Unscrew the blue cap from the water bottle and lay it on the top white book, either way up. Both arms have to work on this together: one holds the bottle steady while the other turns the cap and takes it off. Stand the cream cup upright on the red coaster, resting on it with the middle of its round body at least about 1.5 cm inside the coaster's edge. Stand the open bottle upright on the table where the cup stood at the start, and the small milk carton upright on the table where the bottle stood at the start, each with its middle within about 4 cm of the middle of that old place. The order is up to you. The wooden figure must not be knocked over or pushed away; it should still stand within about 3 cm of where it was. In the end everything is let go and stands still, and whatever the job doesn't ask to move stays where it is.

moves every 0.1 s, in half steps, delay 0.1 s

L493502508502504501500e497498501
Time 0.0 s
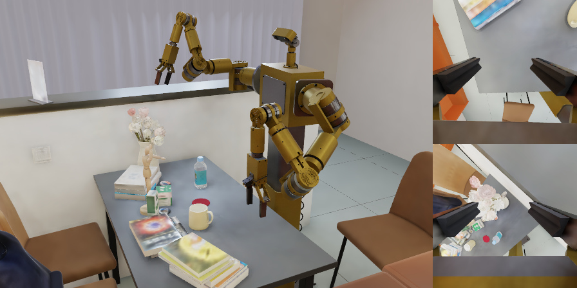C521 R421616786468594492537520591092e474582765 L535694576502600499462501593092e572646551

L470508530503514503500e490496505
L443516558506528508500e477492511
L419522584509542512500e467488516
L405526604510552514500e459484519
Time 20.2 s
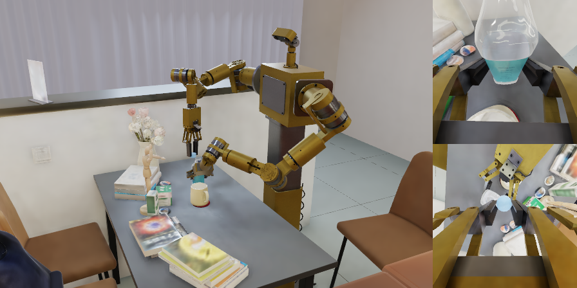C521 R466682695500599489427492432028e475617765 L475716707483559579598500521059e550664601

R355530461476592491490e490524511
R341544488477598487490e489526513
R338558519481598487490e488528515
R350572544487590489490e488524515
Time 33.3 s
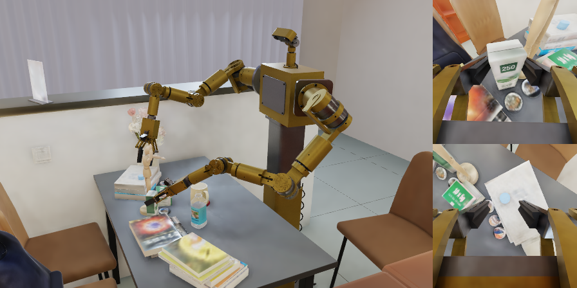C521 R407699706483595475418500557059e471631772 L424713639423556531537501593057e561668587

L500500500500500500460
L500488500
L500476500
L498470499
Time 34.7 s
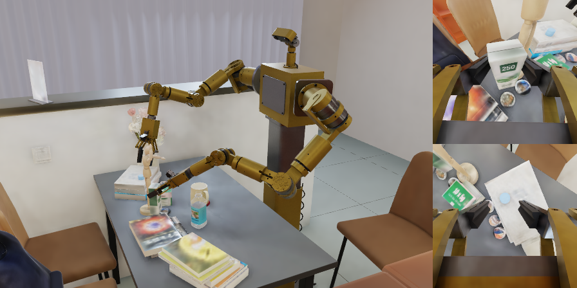C521 R407699706483595475418500557059e471631772 L430701646426557536543499590057e560667585

L582394580501526503490e494496498
L578408562499524504490e494496500
L554440539497516503490e496496501
L520474516499506502490e497498501
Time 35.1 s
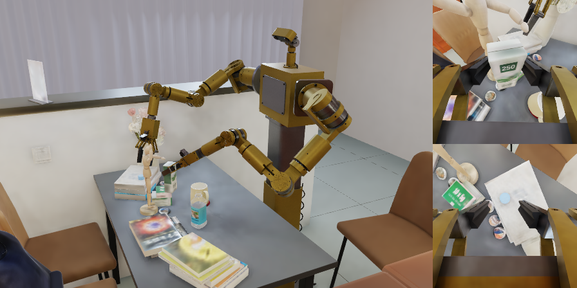C521 R407699706483595475418500557059e471631772 L444685658432557546557501582057e559666585

L503494503
hold
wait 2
L526544582499516497490e502514530
L601626757499550497490e512542598
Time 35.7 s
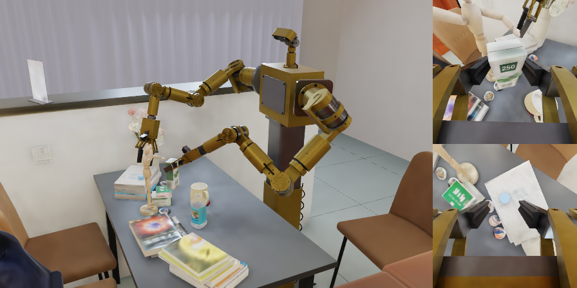C521 R407699706483595475418500557059e471631772 L446685664434557550561502579057e559668589

L591602713499540496490e511536581
L642602751504546495490e523536602
L595560674504534501490e517524572
L603550652503528497490e519520566
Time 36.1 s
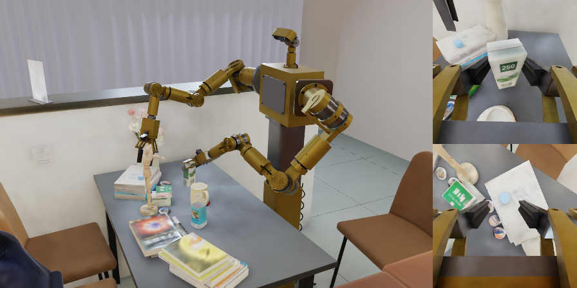C521 R407699706483595475418500557059e471631772 L467704708452557567582501558057e561673603

L549520577501516503490e509508533
L527510537503506499490
hold
hold
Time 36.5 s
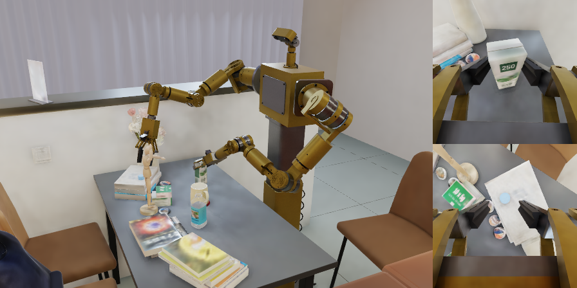C521 R407699706483595475418500557059e471631772 L476709722459556572587501549057e563675610

hold
hold
L500512500
L500524500
L503530499
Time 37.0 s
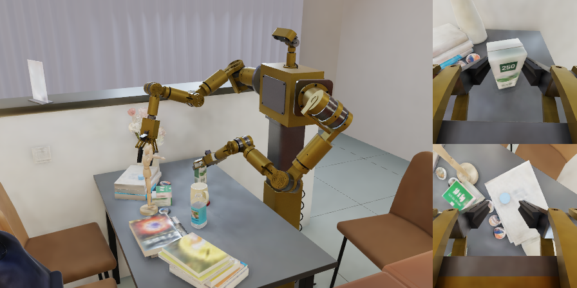C521 R407699706483595475418500557059e471631772 L476710722458556572587501550057e564676610

L503526499
L503514499498500499530
L502506501498500499530
L500500500500500500527
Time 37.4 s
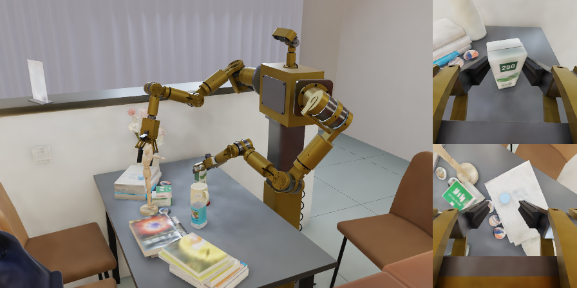C521 R407699706483595475418500557059e471631772 L476714722458556571587501550068e565676610

L500500500500500500509
hold
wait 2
L505492493500500500505
L507482486500500500505
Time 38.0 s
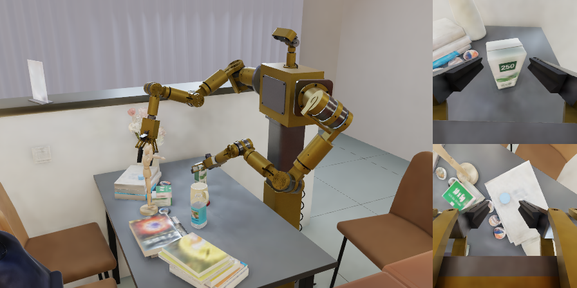C521 R407699706483595475418500557059e471631772 L477713722459556572587501549086e565676609

L508478484
L508478484
L508478484
L509478482
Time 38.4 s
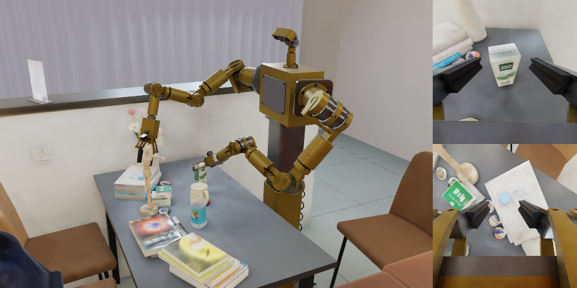C521 R407699706483595475418500557059e471631772 L479709719459556572587501549089e565676607

L507480486
L507482486
L508480484
L509478482
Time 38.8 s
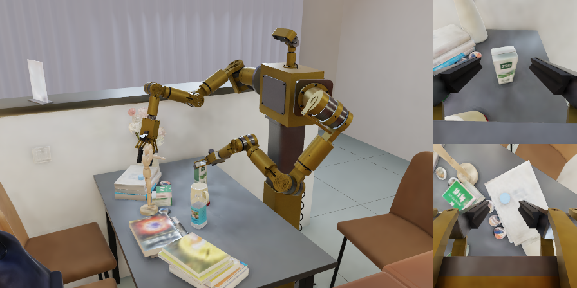C521 R407699706483595475418500557059e471631772 L481704716459556571587501550089e566676604

L506478483
L508478484
L508476484
L505480485
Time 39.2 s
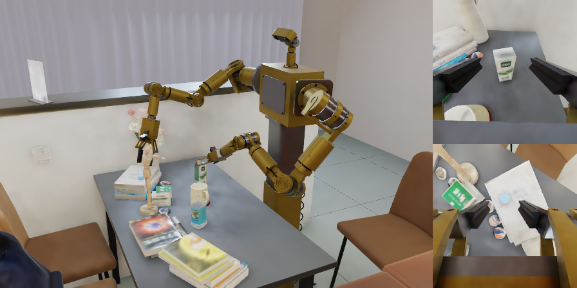C521 R407699706483595475418500557059e471631772 L483701713459557571587501550089e566676602

L503490492
L499498496
hold
hold
